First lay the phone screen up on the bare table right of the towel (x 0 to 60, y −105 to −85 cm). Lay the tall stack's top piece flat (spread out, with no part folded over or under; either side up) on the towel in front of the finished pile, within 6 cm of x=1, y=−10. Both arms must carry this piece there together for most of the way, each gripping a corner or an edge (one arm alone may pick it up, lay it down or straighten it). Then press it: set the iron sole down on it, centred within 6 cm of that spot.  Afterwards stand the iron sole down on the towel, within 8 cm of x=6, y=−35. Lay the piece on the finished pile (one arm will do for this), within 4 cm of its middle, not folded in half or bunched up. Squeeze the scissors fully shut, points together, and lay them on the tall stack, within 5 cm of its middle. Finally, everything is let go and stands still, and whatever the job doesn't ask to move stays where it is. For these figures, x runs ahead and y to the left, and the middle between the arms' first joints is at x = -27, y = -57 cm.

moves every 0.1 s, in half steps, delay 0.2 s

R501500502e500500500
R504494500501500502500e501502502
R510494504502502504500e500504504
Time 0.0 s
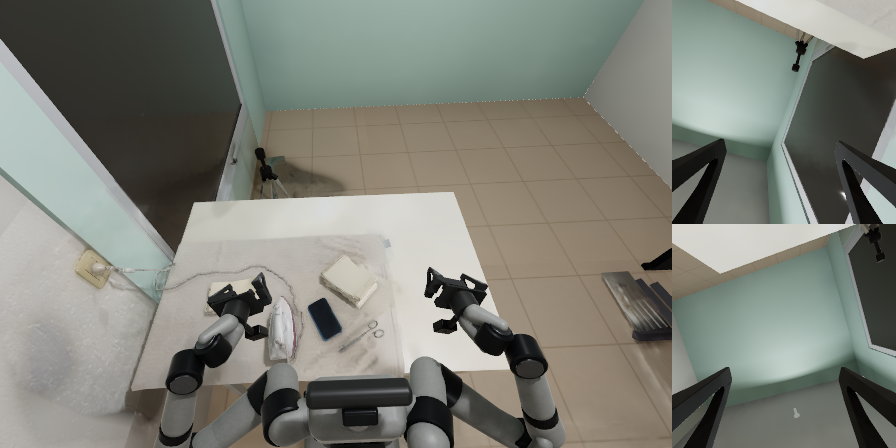C552 R561677348493537592404471505089e602722262 L435677344495537593407531482089e405723254

R516490508501502508500e501506508
R524488512502504510500e500508511
R532486515503504512500e501508513
R537486517502506514500e500510515
R541486520501504517500e499512518
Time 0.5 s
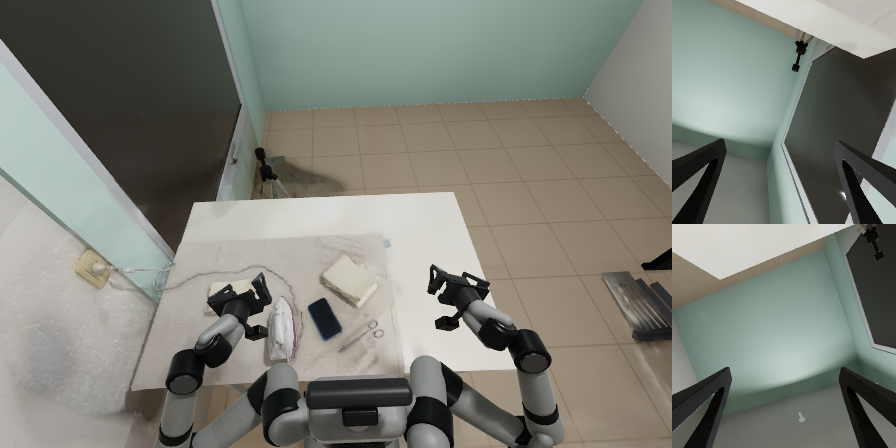C552 R564678351491539592406466506090e602723263 L435677344495537593407531482089e405723254

R544488523501504519500e500512522
R546492528499506520500e499514524
R545496531498504522500e498514527
R545498536497504523500e498514531
R546502537497504525500e497516534
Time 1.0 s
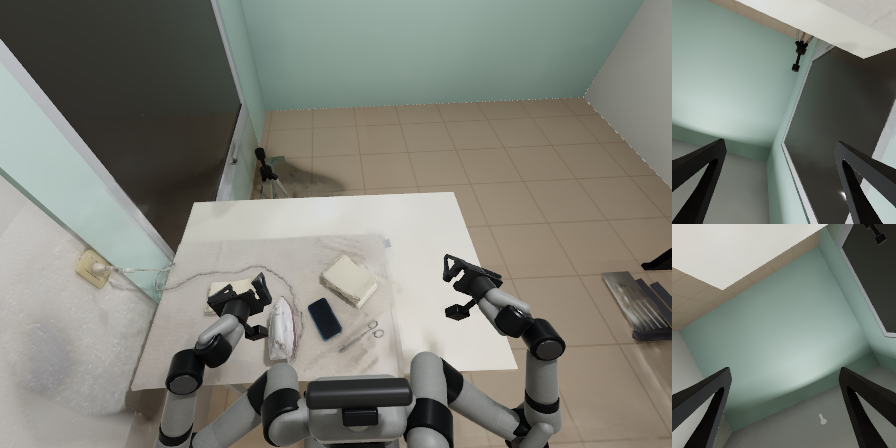C552 R572678357488540591412453509090e602726267 L435677344495537593407531482089e405723254

R541508541497502525500e496516536
R536514546495500526500e495516539
R528518551493498525500e494514544
R518522555491498525500e492512549
R507526560488496524500e490512550
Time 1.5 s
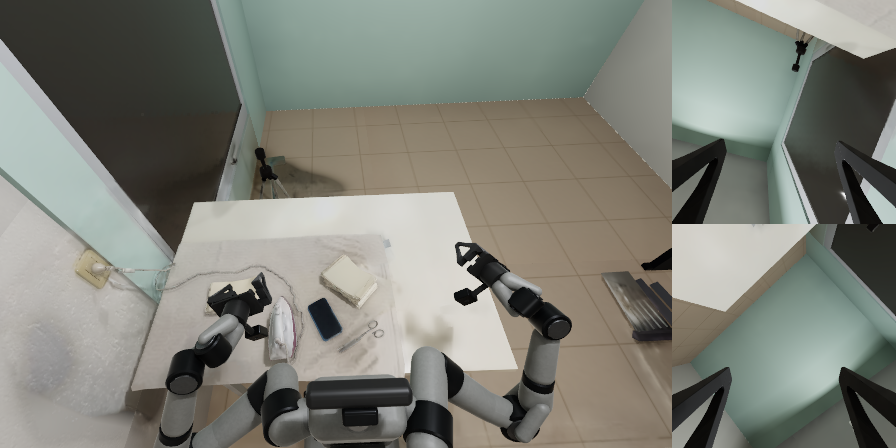C552 R582684369477544587426434513090e601730276 L435677344495537593407531482089e405723254

R496532562488492524500e487512553
R483532563488490522500e486510556
R468534565487488521500e482508557
R451536566485486517500e481504560
R437536563485484515500e480502560
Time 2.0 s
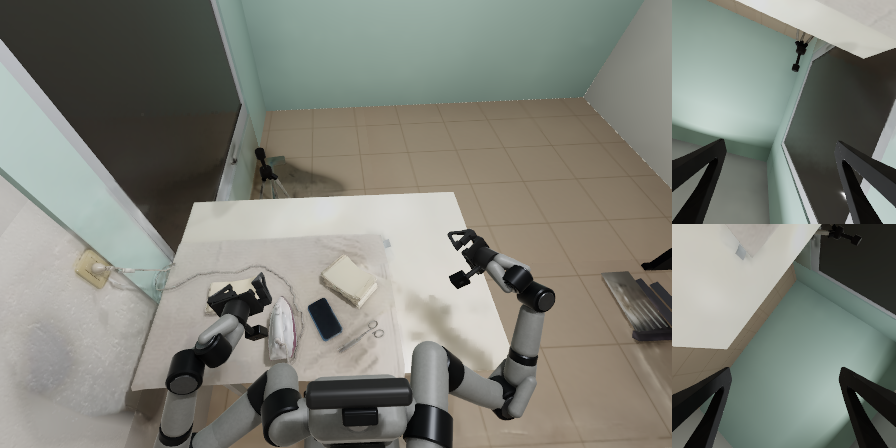C552 R579696385461549578440422518090e598733288 L435677344495537593407531482089e405723254

R420536559484482513500e476498562
R407536553484478509500e474494563
R392536547484476504500e472490563
R383532537485474500500e470486562
R371530527484472498500e468482563
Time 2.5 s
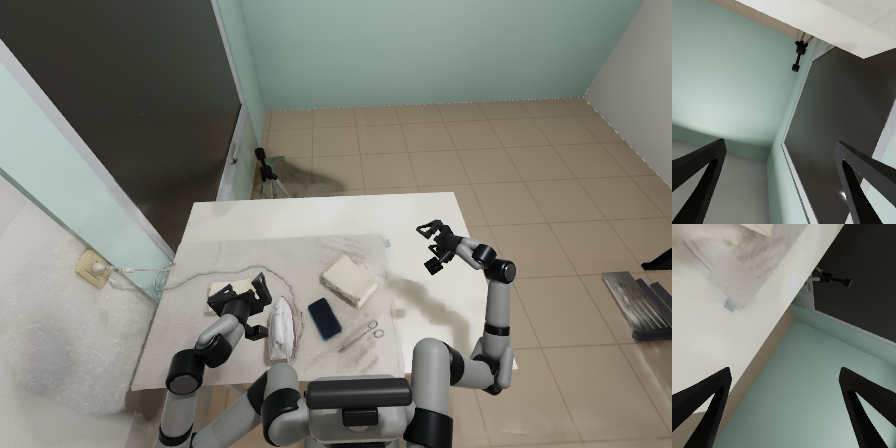C552 R558711400442556560445420522090e593734302 L435677344495537593407531482089e405723254

R366528516485472495500e466480559
R363530505487470490500e464478558
R364530491489470485500e463474557
R366530480491468482500e463470552
R370532469492468480500e462468550
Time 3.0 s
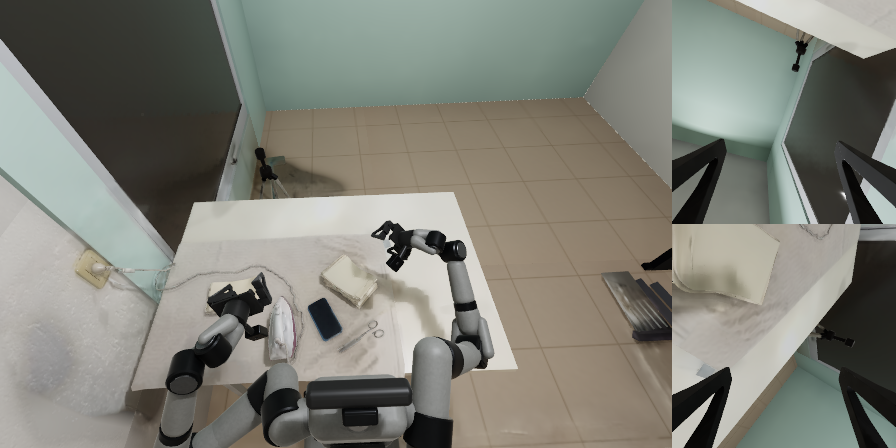C552 R524724402433567532435426519090e584730316 L435677344495537593407531482089e405723254

R381536463493470477500e461466547
R390538453496470476500e461466542
R401540448497470473500e461466538
R414542445501470471500e463464535
R427546444502472469500e464464532
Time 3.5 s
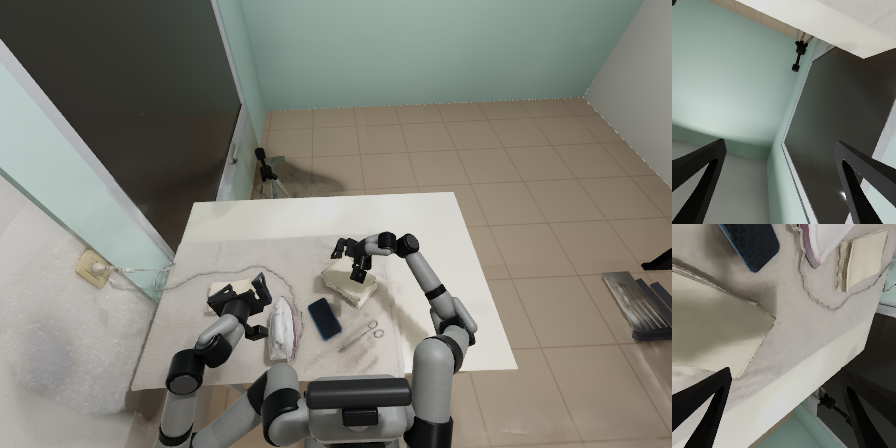C552 R494736392440579509421439505090e576725326 L435677344495537593407531482089e405723254

R440546443505474470500e466464527
R454546447505476470500e467466525
R467544451507476471500e470466521
R478544457507478471500e471468519
R486542460508480473500e472468516
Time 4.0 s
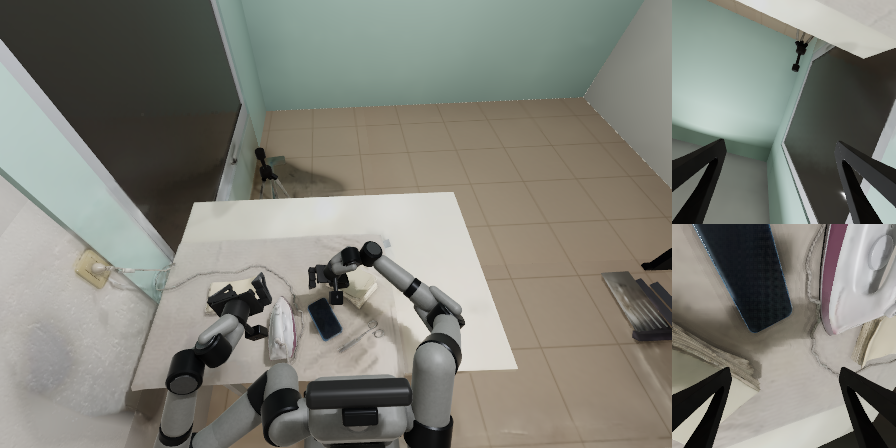C552 R475752373464593495409464481090e567717333 L435677344495537593407531482089e405723254

R495538467510482472500e475470513
R500534474509484475500e477474512
R502528480509486479500e480476510
R507524486509488481500e483478507
R509520490508490484500e487480505
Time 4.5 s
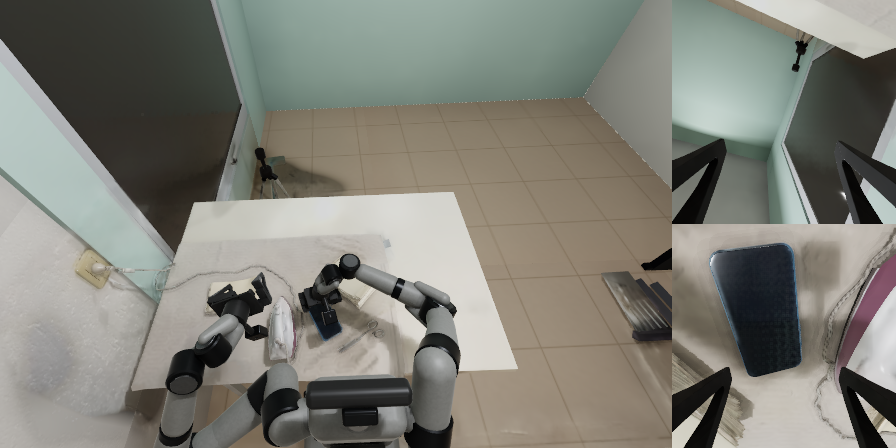C552 R473763362486599494408485464090e561711336 L435677344495537593407531482089e405723254

R507514497507492486500e489484505
R507508501507496491500e491488504
R504500505507498495500e494490502
R501496508e498492501
R499492507
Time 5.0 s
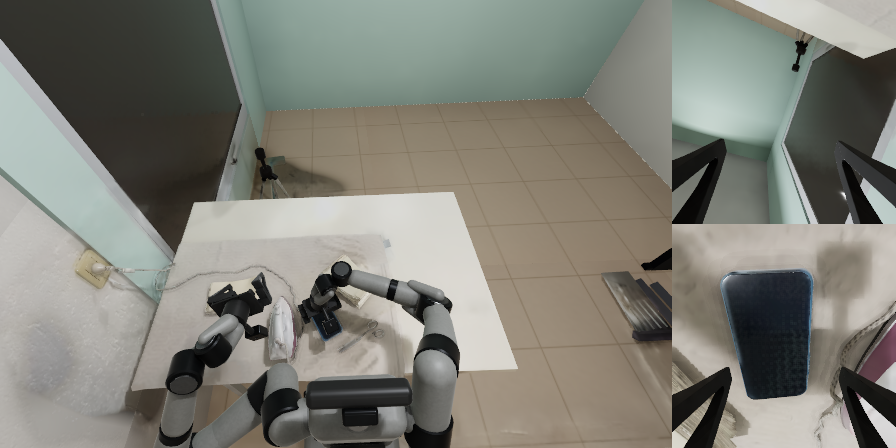C552 R475770358499600498410499456090e558708337 L435677344495537593407531482089e405723254

R499492507
R499492507
R499492507
R498494505
R499496503
hold
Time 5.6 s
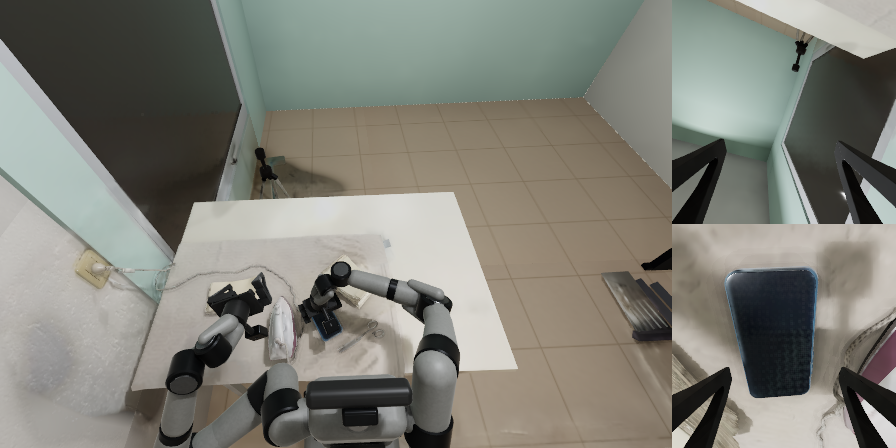C552 R475770358500600499410500456090e558707337 L435677344495537593407531482089e405723254

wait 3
R503506501
R505510502
R504512500498498501500e497472503
R506514500e495464504
R511512506499498498500
R508508508
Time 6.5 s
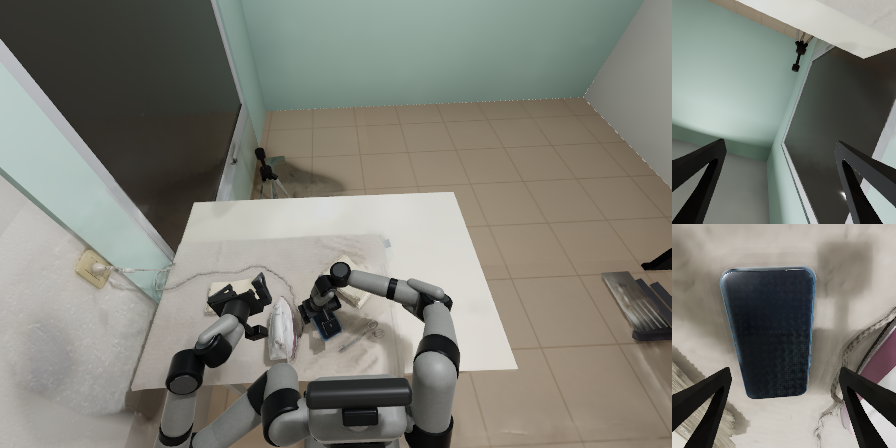C552 R475771357500600499411499454090e558706338 L435677344495537593407531482089e405723254

R509514505500498500500
R505518502e496490502
R507518501e494486502
R508516503499498498500
R503514503
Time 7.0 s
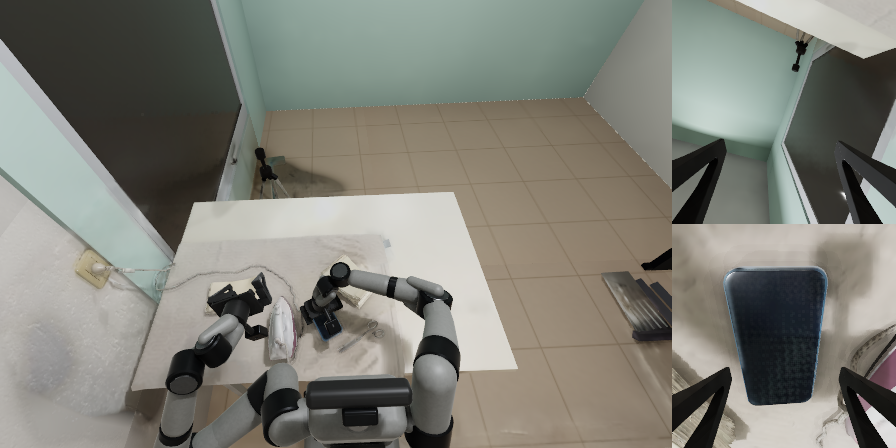C552 R477774358500600500412500453090e557703338 L435677344495537593407531482089e405723254

R503514503
R499514498
R499518498
R500520496
R500520494
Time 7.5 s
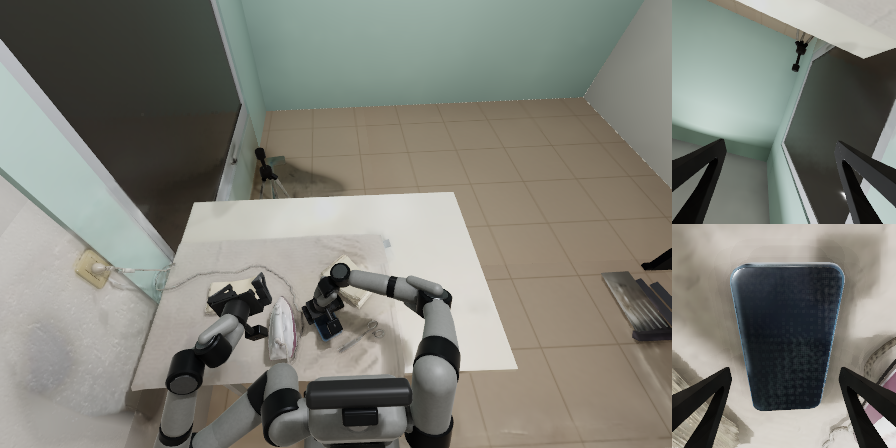C552 R477776360500600501412501453090e557702338 L435677344495537593407531482089e405723254

R500520494
R500518496
R500520496
R500520496
R500520494
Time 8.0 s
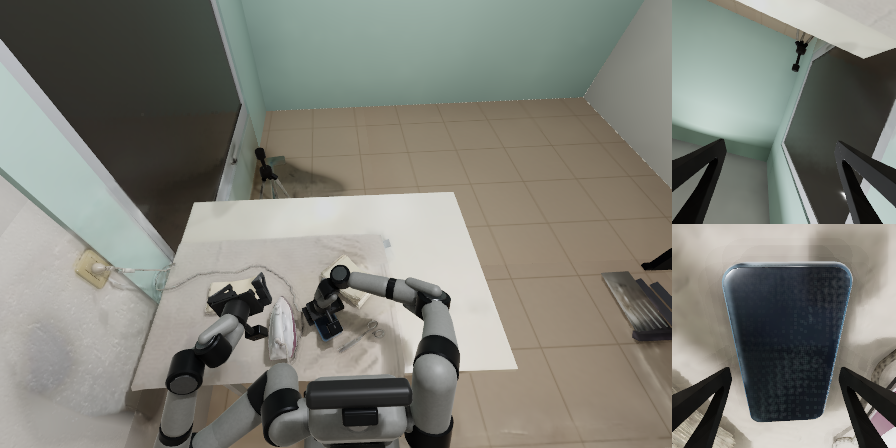C552 R477779360500600501412501453090e556704338 L435677344495537593407531482089e405723254

R501520493
R500520494
R500520494
R500520494
R500500500500500500500
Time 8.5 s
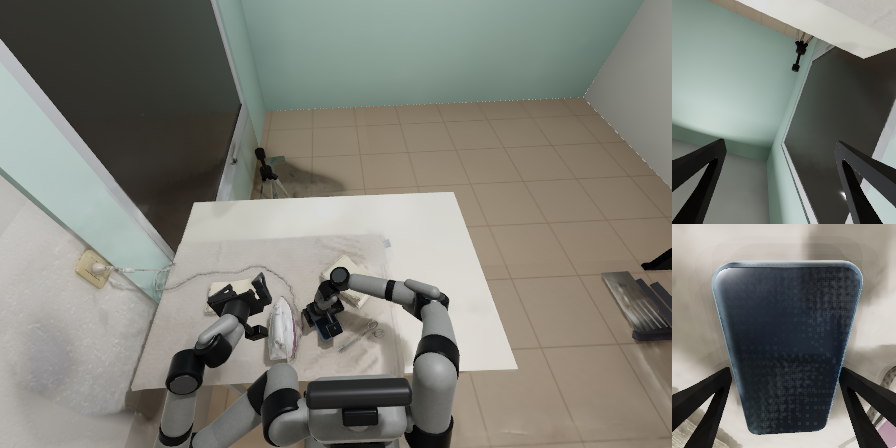C552 R477782360500600501412501453090e556706338 L435677344495537593407531482089e405723254

hold
hold
R501504497
R500504496
R499502498500500500477
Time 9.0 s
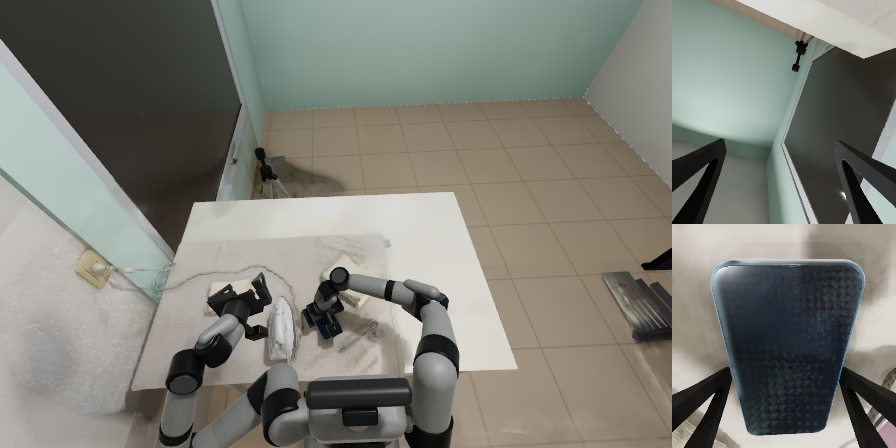C552 R477782360500600502412501452090e556706338 L435677344495537593407531482089e405723254

R499502498500500500477
R501502497500500500487
R499502498500500500488
R499500498500498500487
R502470499
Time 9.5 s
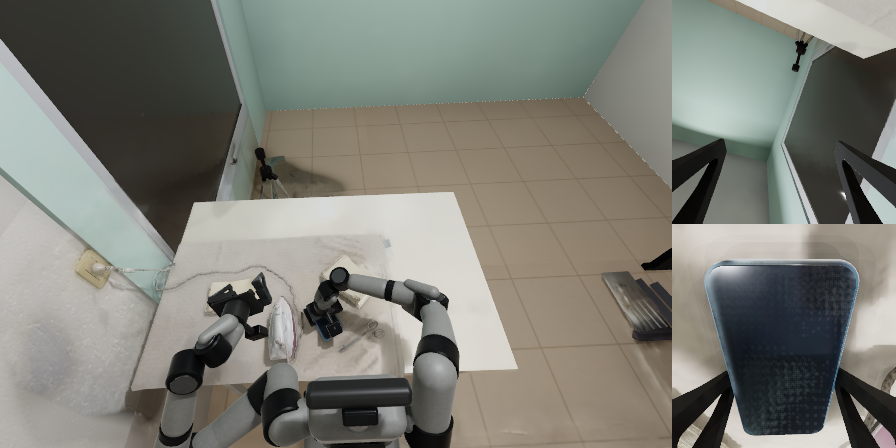C552 R477782360500600502412501452080e556705338 L435677344495537593407531482089e405723254

R504440498
R511406506500502500490
R520390518504506498490
R541392522506514498490
R557402518504518498490
R570426519504518498490e556420473
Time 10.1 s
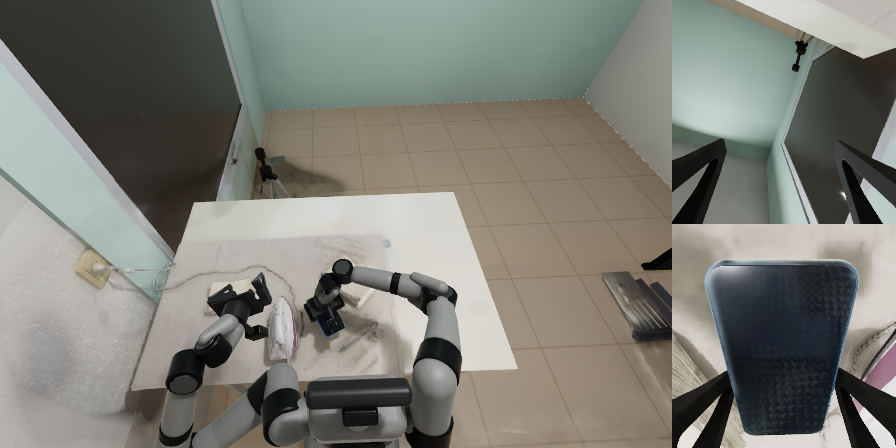C552 R480766358500600499411500454080e560696337 L435677344495537593407531482089e405723254

R574446521504518498490e552428468
R564456519504516498490
R566470514502518499490
R570480512503518501490
R572484511501518502490
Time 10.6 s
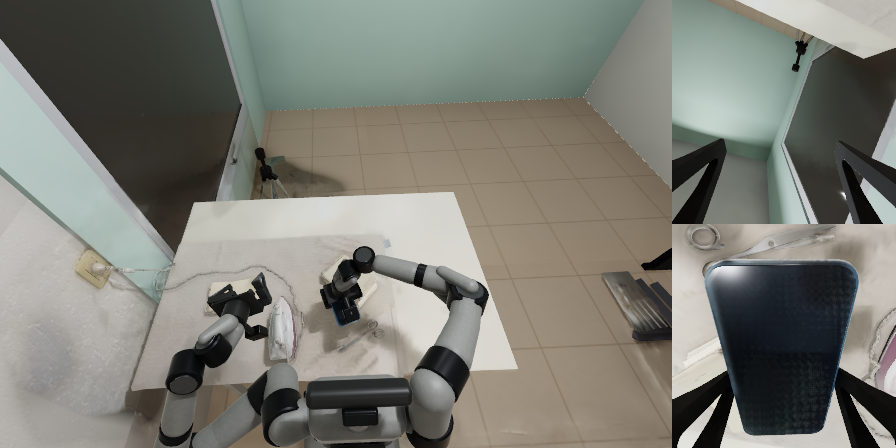C552 R495752362501600501406501467080e573681331 L435677344495537593407531482089e405723254

R573488513500520500490
R574490513500522500490
R570492512502520499490
R573492513503520501490
R572492511503520501490
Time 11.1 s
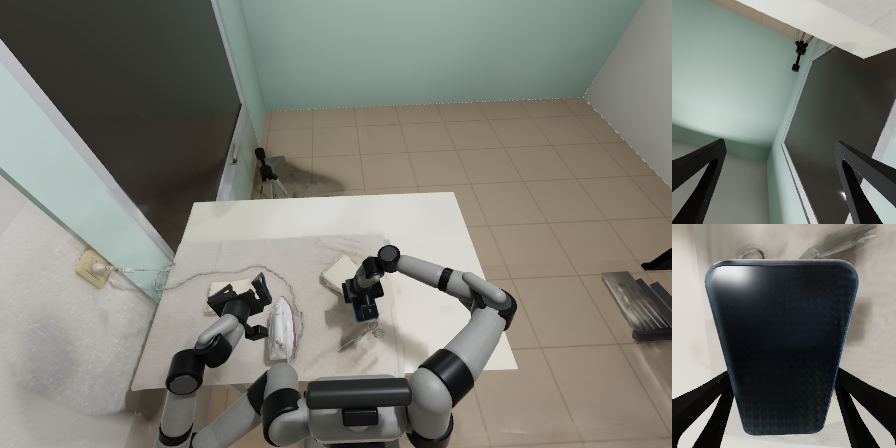C552 R511751364502600500402502481080e583676323 L435677344495537593407531482089e405723254

R573492513502522499490
R573492513502522499490
R573492513503522501490
R573492513503522501490
R573494515502522499490
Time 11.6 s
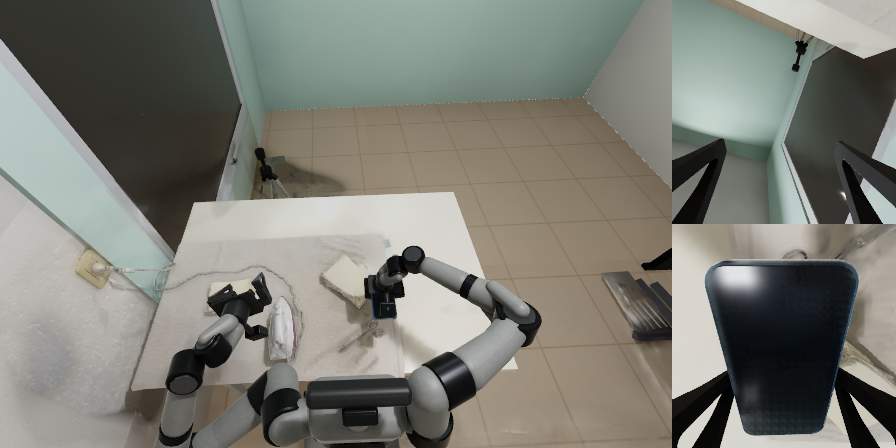C552 R529751366502600500400502499080e591673314 L435677344495537593407531482089e405723254

R575496514502522499490
R577496514500522500490
R577500514500522500490
R576504512500520500490
R573506509500520500490
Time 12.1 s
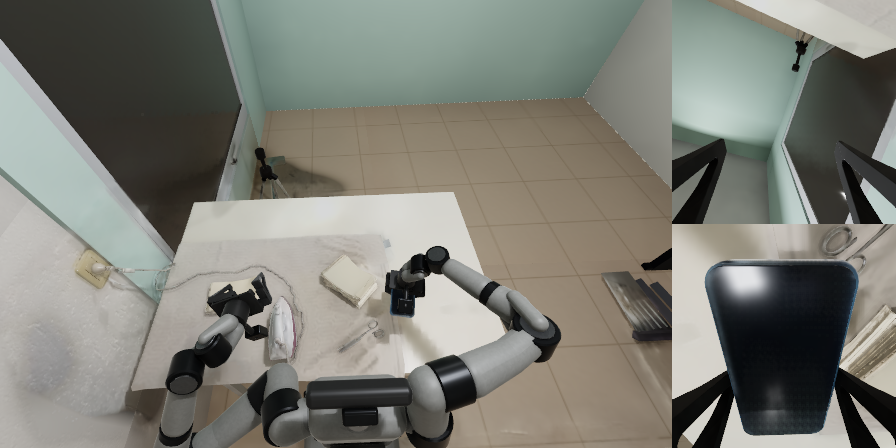C552 R546751368502600500401502517080e596670305 L435677344495537593407531482089e405723254

R576510510500520500490
R576512512502518499490
R574512513502518499490
R573514513502518499490
R573520513503516501490
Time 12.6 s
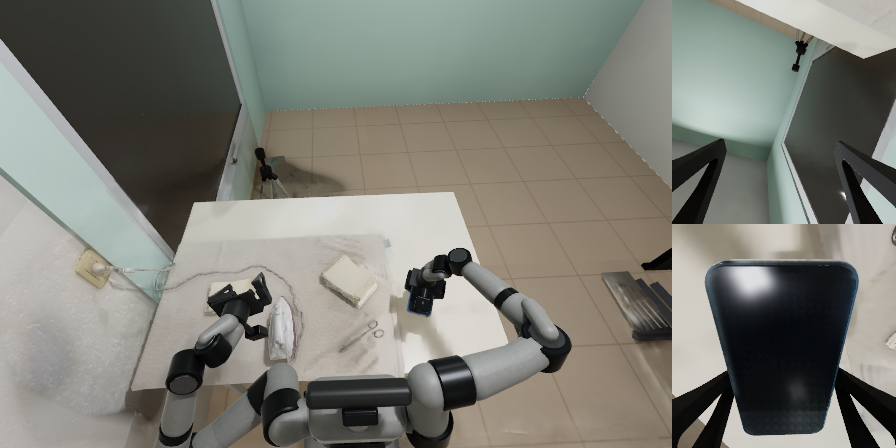C552 R565754370502600499406503534080e599669300 L435677344495537593407531482089e405723254

R571522510500514500490
R568532508500514500490
R563538511502514499490
R558540509500512500490
R548548506500510500490
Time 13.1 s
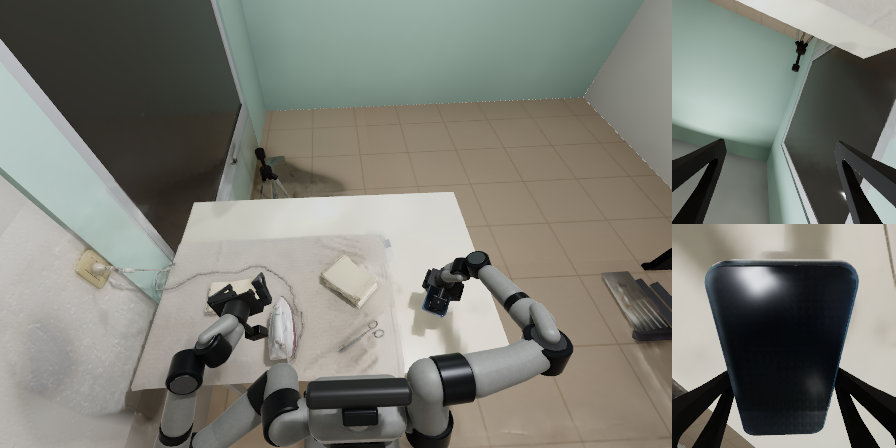C552 R581761372502600499411502546080e600672300 L435677344495537593407531482089e405723254

R539554510502506499490
R525552509
R516532507501502502490
R509524507
R505522511
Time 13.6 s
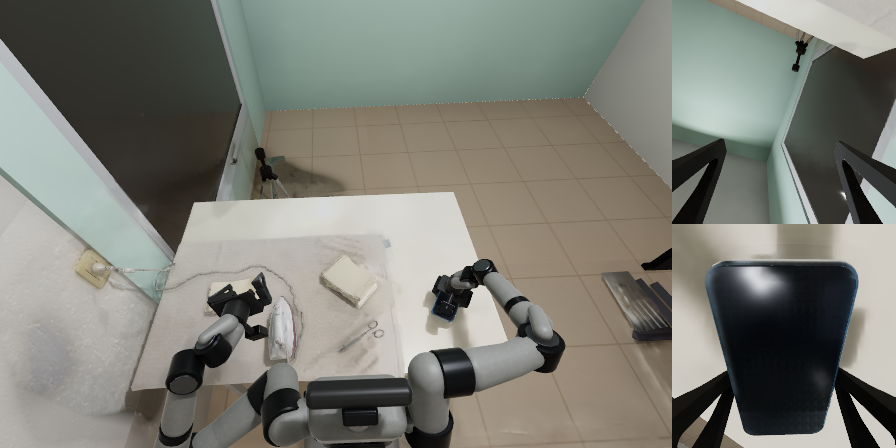C552 R591773372503600499414503551080e601678302 L435677344495537593407531482089e405723254

R504526509
R504526505
R505518507
R504512509
R505508511
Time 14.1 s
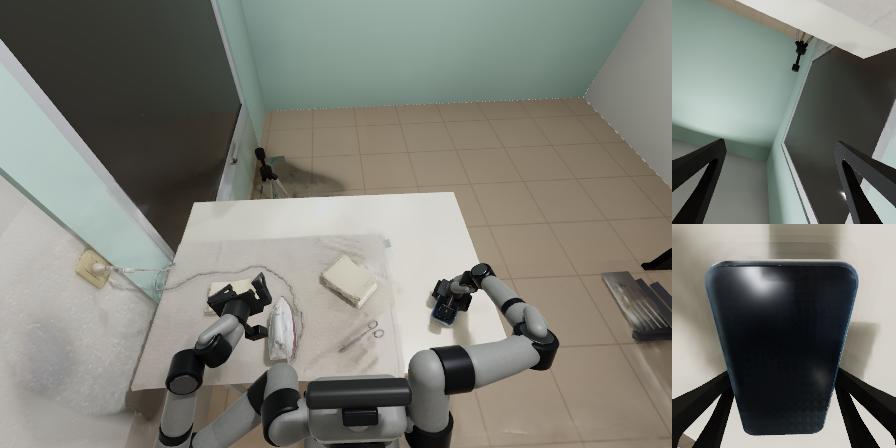C552 R593781372502600498414503551080e601682304 L435677344495537593407531482089e405723254

R504510509
R504510509
R502512506
R503504507502502499514
R502504504500502500511
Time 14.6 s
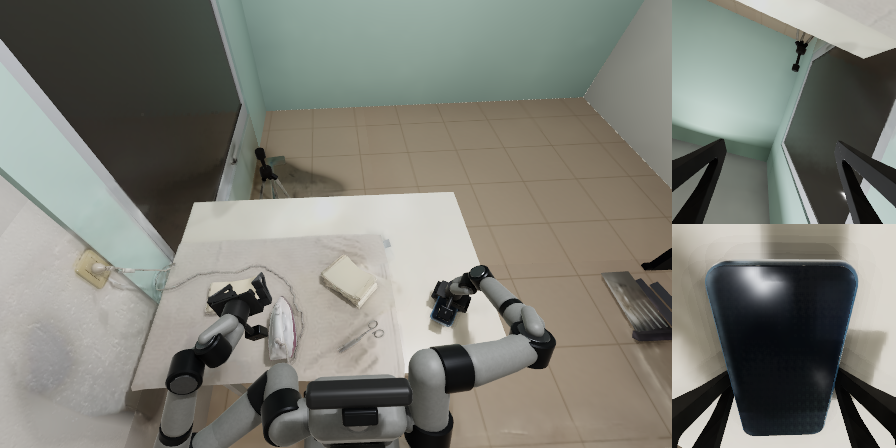C552 R593783373502600499414502551080e600683305 L435677344495537593407531482089e405723254

R502502504500500500510
R500500500
R500500500
hold
hold
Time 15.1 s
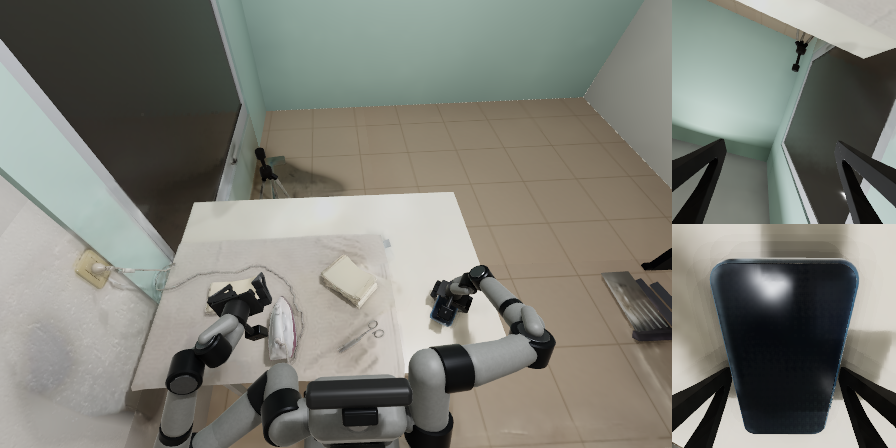C552 R593784373502600499414502552089e600683305 L435677344495537593407531482089e405723254

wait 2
R496460502
R494420502
R473400507499502498500
R452406514501504497500
R431432511502504499496
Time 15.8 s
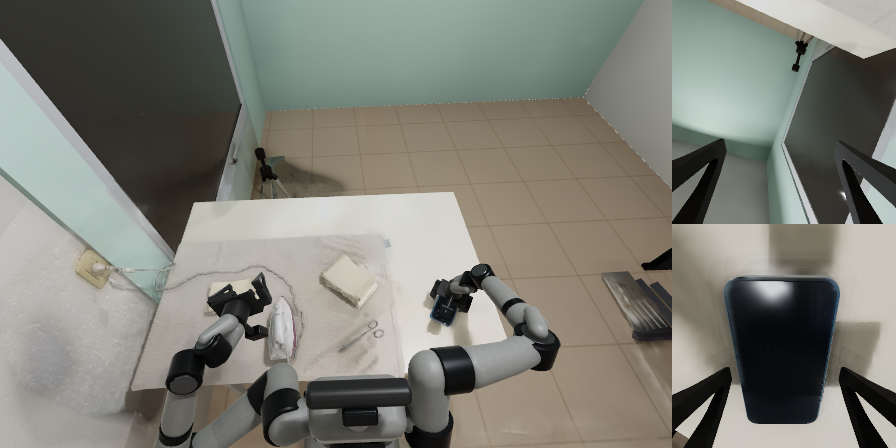C552 R591776372501600498414502552090e601680303 L435677344495537593407531482089e405723254

R432456504
R444470501500504500500
R441472505500504500487
R433470506500504500487
R432474504500502500493
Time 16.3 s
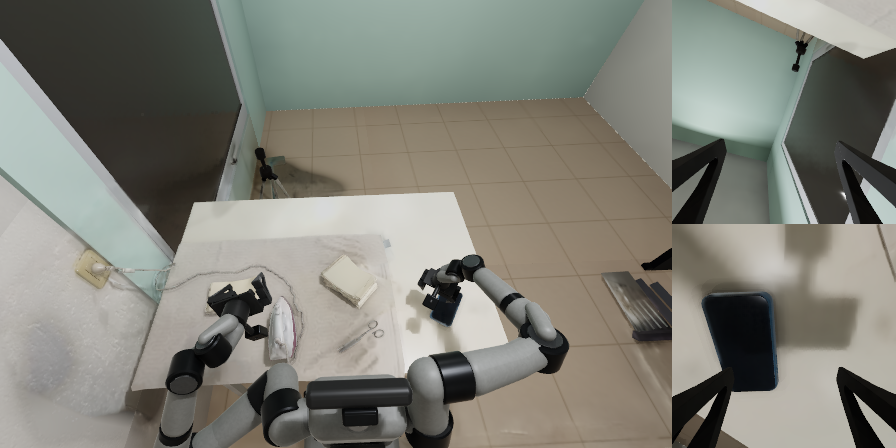C552 R577763374501600499417501555082e600673301 L435677344495537593407531482089e405723254

R432478504500502500488
R431480505499504498488
R432482504498502501493
R428482504498502501488
R430482503500504500488
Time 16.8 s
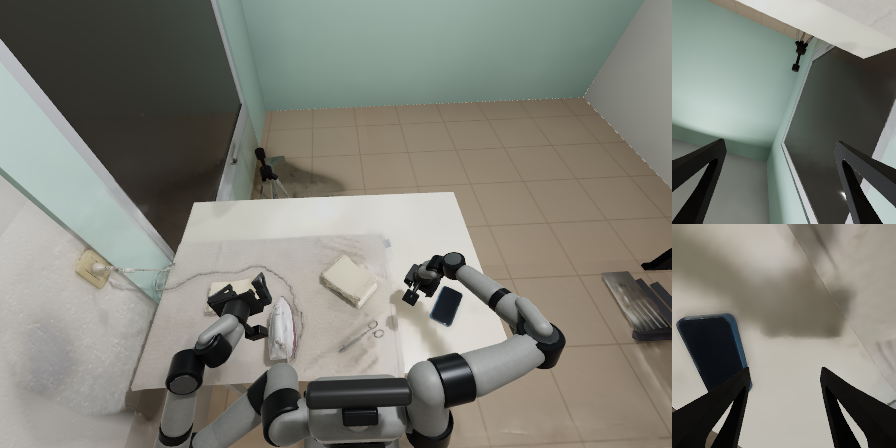C552 R562759375501600500419501558058e598672303 L435677344495537593407531482089e405723254

R429482501500502500493
R429482501498500501488
R430482503497502499488
R429484501500502500493
R427482502
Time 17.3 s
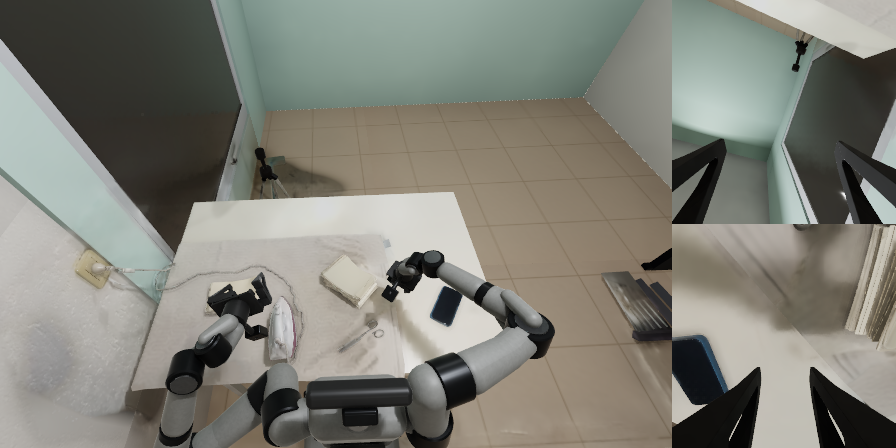C552 R544756376500600499421500561036e595672308 L435677344495537593407531482089e405723254

R436484503
R442486500497500499500
R454488499
R462492498
R469496498
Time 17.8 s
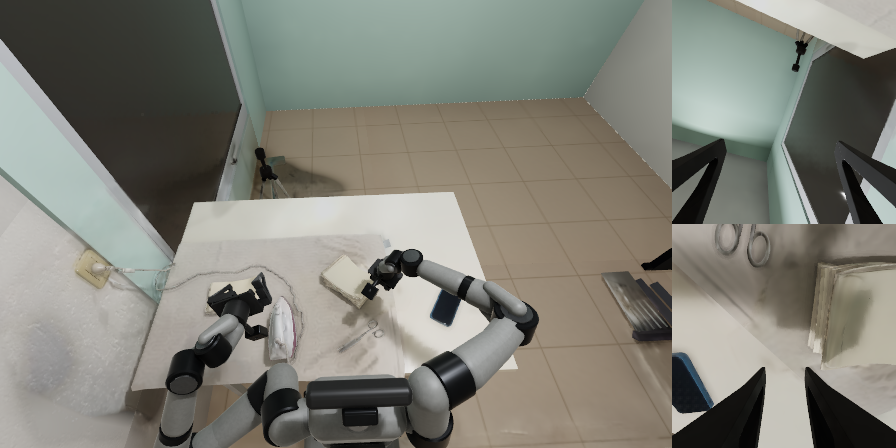C552 R529753377500600499422500563032e590674315 L435677344495537593407531482089e405723254

R473498498
R478498498
R482500499
R485500500
R485500500
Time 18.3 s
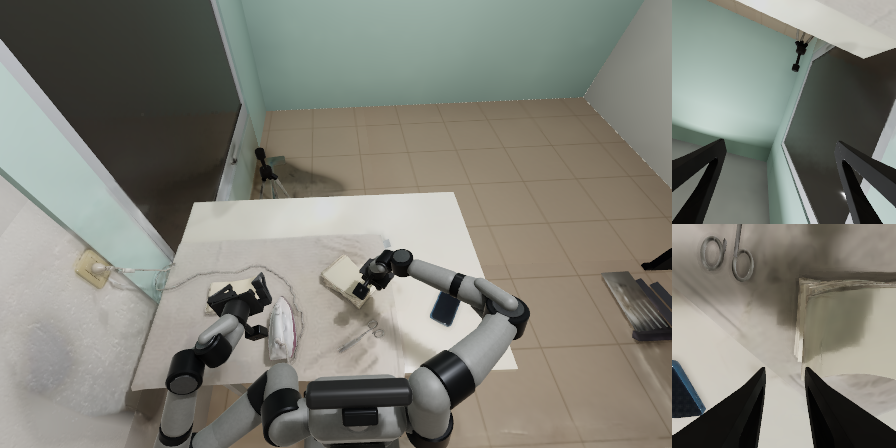C552 R523753377500600499422500562032e587675318 L435677344495537593407531482089e405723254

R485500500
R491500499
hold
R503498501
R503498501
